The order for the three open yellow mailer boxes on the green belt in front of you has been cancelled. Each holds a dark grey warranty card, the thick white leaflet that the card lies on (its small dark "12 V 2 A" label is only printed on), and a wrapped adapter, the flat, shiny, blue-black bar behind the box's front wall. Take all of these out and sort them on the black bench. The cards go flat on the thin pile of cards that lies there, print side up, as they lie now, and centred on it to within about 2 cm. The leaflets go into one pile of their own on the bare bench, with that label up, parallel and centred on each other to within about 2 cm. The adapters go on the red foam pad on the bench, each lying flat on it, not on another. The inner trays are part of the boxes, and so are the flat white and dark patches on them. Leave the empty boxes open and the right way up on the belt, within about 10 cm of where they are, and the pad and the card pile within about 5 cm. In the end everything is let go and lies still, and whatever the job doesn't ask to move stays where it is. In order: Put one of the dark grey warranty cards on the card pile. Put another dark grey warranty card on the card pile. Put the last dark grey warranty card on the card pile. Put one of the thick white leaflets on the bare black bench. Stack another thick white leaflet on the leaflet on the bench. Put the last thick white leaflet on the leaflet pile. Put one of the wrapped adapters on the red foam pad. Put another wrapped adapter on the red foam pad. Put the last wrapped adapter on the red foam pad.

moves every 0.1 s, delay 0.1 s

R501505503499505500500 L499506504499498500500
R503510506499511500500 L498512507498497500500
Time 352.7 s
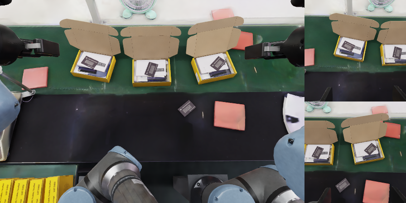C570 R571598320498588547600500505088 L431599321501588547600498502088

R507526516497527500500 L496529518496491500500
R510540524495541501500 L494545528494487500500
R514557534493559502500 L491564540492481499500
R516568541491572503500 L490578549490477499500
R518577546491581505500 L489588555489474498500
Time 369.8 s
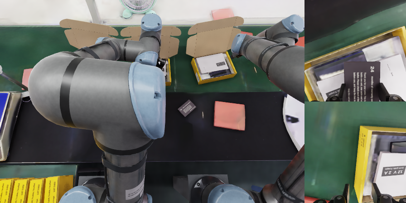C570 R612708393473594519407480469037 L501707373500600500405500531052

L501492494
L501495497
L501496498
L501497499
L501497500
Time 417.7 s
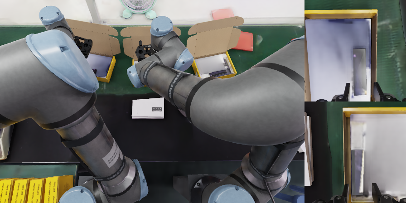C570 R509703365500600500496500600038 L413702376500600500480500402039

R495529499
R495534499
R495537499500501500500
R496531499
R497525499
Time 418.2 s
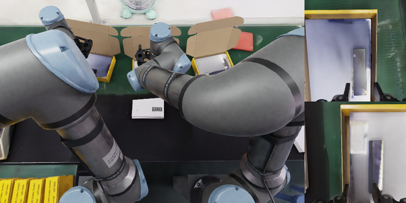C570 R508710365500600500496500600038 L413702376500600500480500402039

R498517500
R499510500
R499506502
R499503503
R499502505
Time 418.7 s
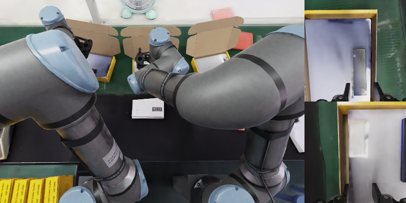C570 R508715365500600500497500600038 L413702376500600500480500402039

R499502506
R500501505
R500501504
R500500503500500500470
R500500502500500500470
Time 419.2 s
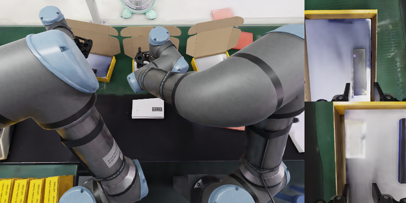C570 R508716366500600500497500600038 L413702376500600500480500402039

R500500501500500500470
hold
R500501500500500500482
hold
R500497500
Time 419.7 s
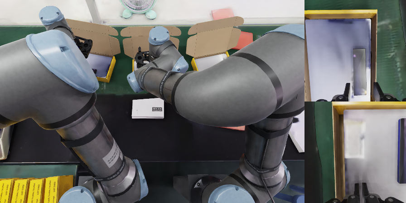C570 R508716366500600500496500600008 L413702376500600500480500402039

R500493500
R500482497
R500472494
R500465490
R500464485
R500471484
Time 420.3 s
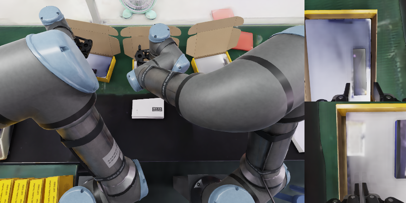C570 R508711366500600500497500600008 L413702376500600500480500402039

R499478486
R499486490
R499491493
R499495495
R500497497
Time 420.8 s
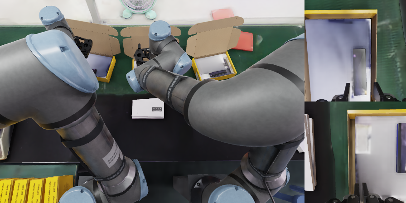C570 R508705362500600500497500600008 L413702376500600500480500402039

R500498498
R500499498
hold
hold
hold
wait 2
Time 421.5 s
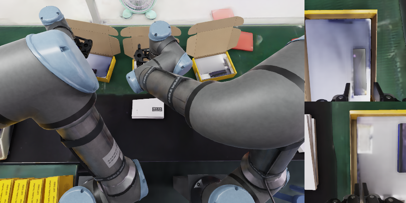C570 R508704361500600500496500600008 L413702376500600500480500402039

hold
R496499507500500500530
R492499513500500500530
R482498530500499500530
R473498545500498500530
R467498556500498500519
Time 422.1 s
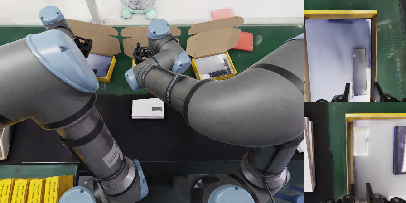C570 R506703364500600500496500600026 L413702376500600500480500402039

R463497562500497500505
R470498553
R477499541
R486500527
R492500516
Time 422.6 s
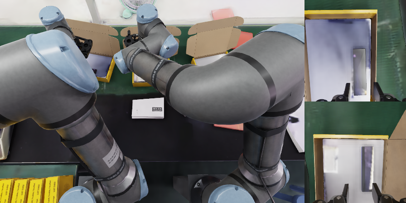C570 R496702380500600501494499600038 L413702376500600500480500402039

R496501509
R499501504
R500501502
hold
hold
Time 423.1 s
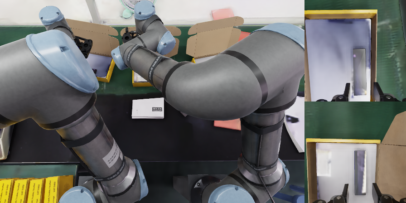C570 R494702383500600500493500600038 L413702376500600500480500402039

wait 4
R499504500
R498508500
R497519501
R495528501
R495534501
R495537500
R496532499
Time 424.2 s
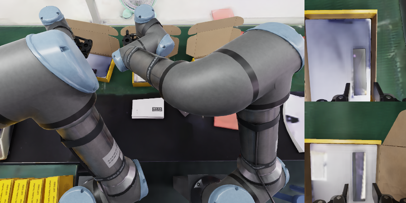C570 R494708384500600500494500600038 L413702376500600500480500402039

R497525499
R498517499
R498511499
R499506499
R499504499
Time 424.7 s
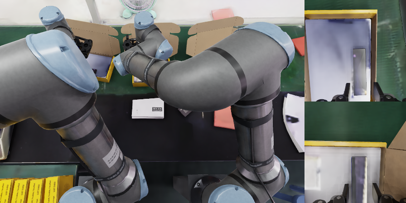C570 R493715384500600500494500600038 L413702376500600500480500402039

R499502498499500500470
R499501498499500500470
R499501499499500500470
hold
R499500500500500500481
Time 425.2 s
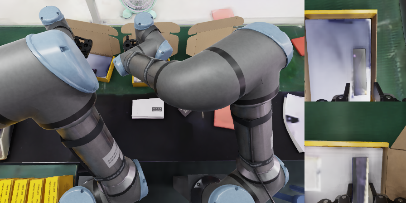C570 R493716383500600500494500600024 L413702376500600500480500402039

R499500500500500500485
R499496500500500500485
R499492500500500500485
R500482497
R500471495
R500465491
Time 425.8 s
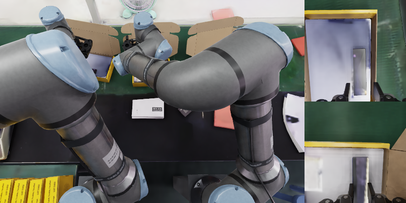C570 R493715383500600499494501600024 L413702376500600500480500402039

R501463486
R502470485
R502477486
R502485490
R501491494
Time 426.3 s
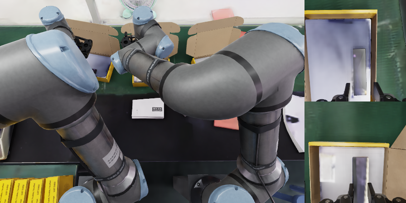C570 R493706380500600499494501600024 L413702376500600500480500402039

R501495497
R501497499
R501497499
R501498499
R501498500
hold
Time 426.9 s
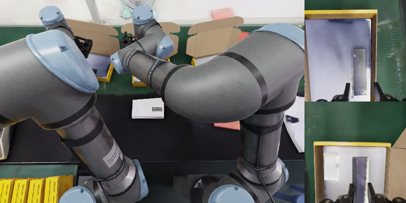C570 R493704378500600499494501600024 L413702376500600500480500402039

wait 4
R506501496500498500490
R512501493500496500490
R530503482500490500490
R546504474501484501490
R565505462501477501490
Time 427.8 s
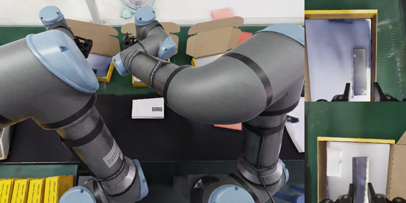C570 R496704376500600499490501599024 L413702376500600500480500402039

R579506454500471501490
R589507448500467500490
R594508444500465500490
R597508442500464500490
R598508441500464500490
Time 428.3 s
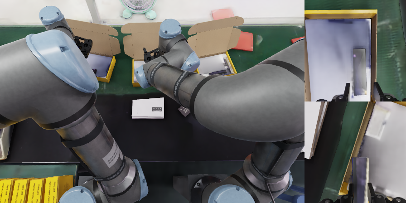C570 R520706363500600500461500592024 L413702376500600500480500402039

R599508440500464500490
R599509440500464500490
R599509440500464500490
R599509440500464500490
R598508440500464500490
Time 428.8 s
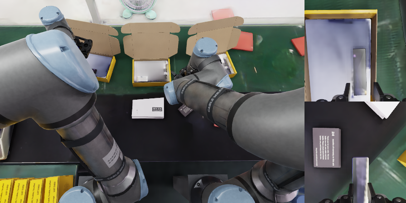C570 R550709346500600500430501571024 L413702376500600500480500402039

R598508440500464501490
R598508440500464501490
R598508440500464501490
R591513444500466500490
R584517449500469500490
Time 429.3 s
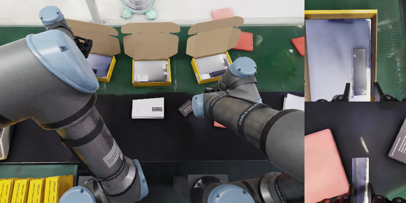C570 R580711328500600499408500540024 L413702376500600500480500402039

R565523460500475500490
R550529469500481500490
R531528480500488500490
R518525488500493500490
R509518493500497500515
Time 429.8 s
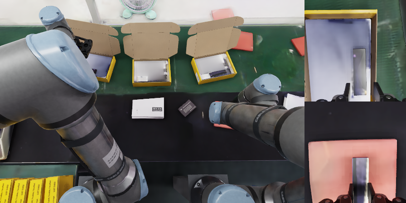C570 R600718317500600500401500516024 L413702376500600500480500402039

R505512496500499500515
R502507498500499500515
R501504499500500500515
R500497500500500500511
R500492502
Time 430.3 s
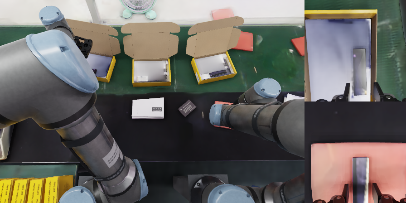C570 R601721316500600500401500514039 L413702376500600500480500402039

R498483513500508500500
R496475526500515500500
R493471550500529500500
R489469569500540500500
R486470587500550500500
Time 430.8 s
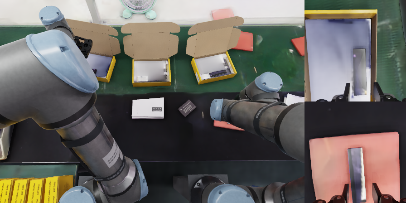C570 R600715323500600499405500530038 L413702376500600500480500402039

R484471599500557500500
R482473606500561500500
R481474609500563500500
R482477603500560500500
R483479595500555500500
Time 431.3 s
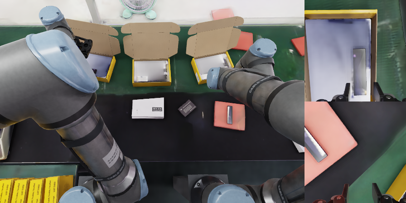C570 R596708350500600499434500575038 L413702376500600500480500402039

R487484574500543500500
R490488555500532500500
R493492535500520500500
R495496520500512500500
R497498511500506500500
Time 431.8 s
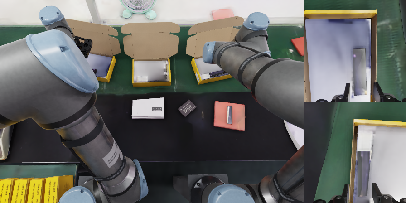C570 R592703371500600500471500596038 L413702376500600500480500402039

R498499506
R498500503
R499500502
hold
hold
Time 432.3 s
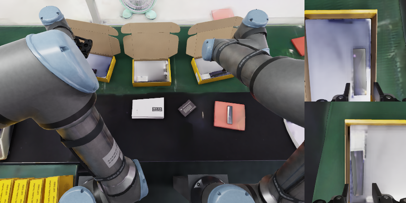C570 R591703373500600500475500597038 L413702376500600500480500402039

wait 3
R499504500 L501504501
R498508500 L501509501
R497519500 L503519502
R497528500501499500500 L504529502
R497534499 L505535502
R497537499 L504538501
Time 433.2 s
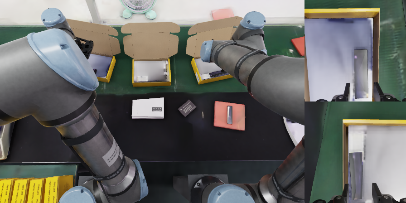C570 R591706374500600500475500597038 L413706377500600500480500402039

R498531499 L503532501
R498525499 L502526501
R499516499 L502517501
R499510499 L502511501
R499506501 L501506501
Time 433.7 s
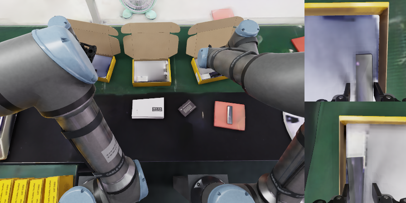C570 R590715374500600500474500597038 L414714377500600500480500402039

R499504502 L501504501
R499502504 L501502501500499500470
R499502505 L500501501500499500470
R499501505 L500501501500499500470
R499500503
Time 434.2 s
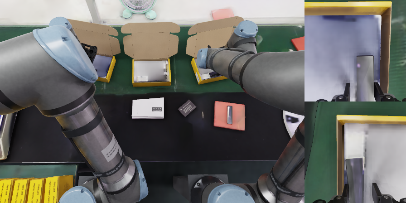C570 R590716375500600500474500597038 L414715378500600500481500402032

R500500502500500500470 L500500500500500500483
R500500501500500500470 L500500500500500500484
R500500501500500500470 L500496499500500500484
L500493499
R500500500500500500481 L500482496
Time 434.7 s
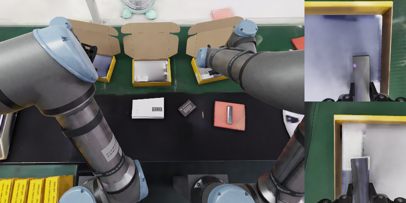C570 R590716375500600500474500597023 L414715378500600500481500402025

R500500500500500500486 L499472493
R500497500500500500486 L498466489
R500493500500500500486 L497464485
R501482497 L496470485
R501472494 L497477486
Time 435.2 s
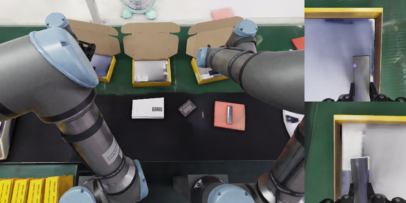C570 R590716375500600500474500597022 L414708376500600500481500402025

R502466490 L498485490
R503464485 L498491493
R504471484 L499495496
R504478486 L499497497
R503486490 L499498498
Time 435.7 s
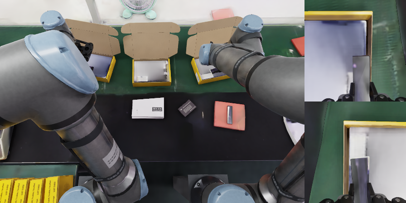C570 R590707373500600500474500597022 L414704373500600500481500402025

R503491493 L500498498
R502495495 L500498498
R502497497
R501498498
R501499498
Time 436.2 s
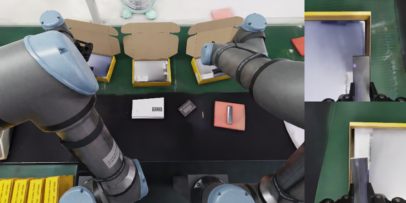C570 R591704371500600500474500597022 L414704373500600500481500402025

hold
hold
hold
hold
hold
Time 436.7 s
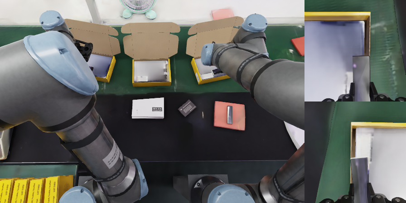C570 R591704370500600500474500597022 L414703373500600500481500402025

hold
R502501495500496500490
R505502488500492500490
R512505469500481500490
R518507451500471500490
R526511430500458500490 L506501499500502500490
R531513415500449500490 L513501496500504500490
R535515404500443500490 L533502490500509500490
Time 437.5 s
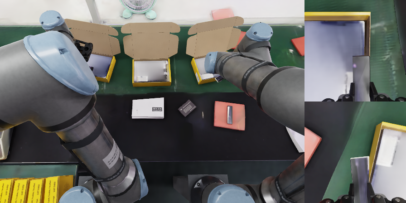C570 R595706359500600500453500588022 L414703373500600500481500402025

R537516398499439500490 L551503483500513500490
R536518397499439500490 L572503477500518500490
R536519399499440500490 L588503471500522500490
R530525413500449500490 L598504467500524500490
R525529428500457500490 L604504465500526500490
